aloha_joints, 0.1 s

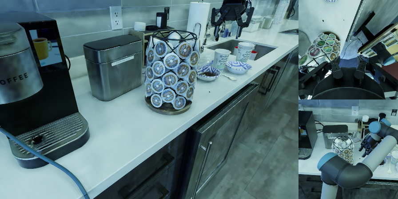R joints -200 -72 71 -57 -74 31, 520 28 272, -39 42 -82, -80 -59 7, 60. Camera 72 569 402, 74 -39 -54, -45 -89 2
[-3.484, -1.262, 1.243, -0.996, -1.298, 0.537, 0.71]

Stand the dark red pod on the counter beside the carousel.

[-3.479, -1.196, 1.175, -0.943, -1.272, 0.547, 0.71]
